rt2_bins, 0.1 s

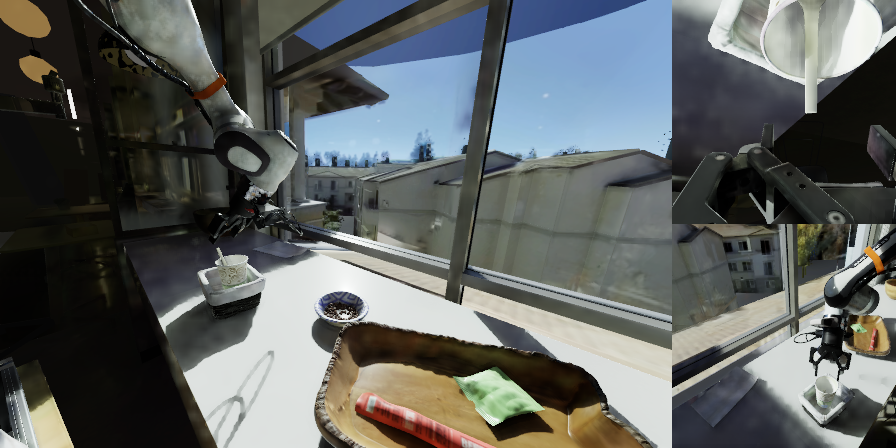R 444 178 202, -17 62 -77, -97 -24 2, 72. Camera 88 -410 388, 84 49 -22, 51 -86 2

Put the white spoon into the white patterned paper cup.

0 131 126 135 128 126 128 1
